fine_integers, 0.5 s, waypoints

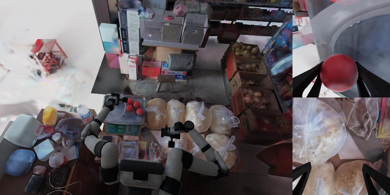R 308 -178 184, 0 4 -100, 1 100 4, 89. L 621 283 144, 50 1 -86, -86 0 -50, 53. Camera -113 -14 1318, 55 3 -83, 8 -100 2
30811,-17809,18396,175,31368,665,8900,62057,28291,14429,-19285,19127,-5080,5269

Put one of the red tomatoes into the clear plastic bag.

30811,-17809,18396,175,31368,665,8900,62529,27995,13590,-19177,19219,-5219,6660
